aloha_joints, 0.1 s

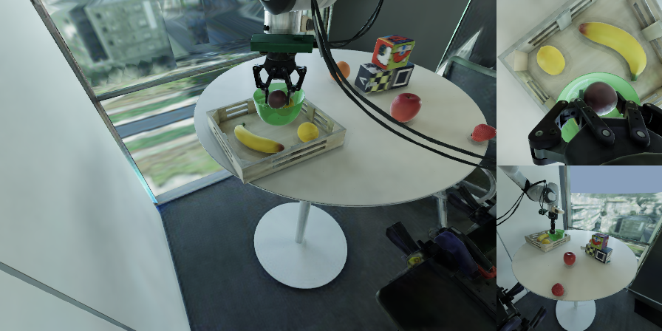R joints 16 42 -1 -80 10 118 49, 678 220 91, -11 13 -99, 61 79 3, 55. Camera 152 530 448, 66 -25 -71, -43 -90 -8
[0.283, 0.737, -0.020, -1.397, 0.181, 2.067, 0.855, 0.63]

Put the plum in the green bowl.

[0.283, 0.801, -0.027, -1.347, 0.185, 2.096, 0.881, 0.17]
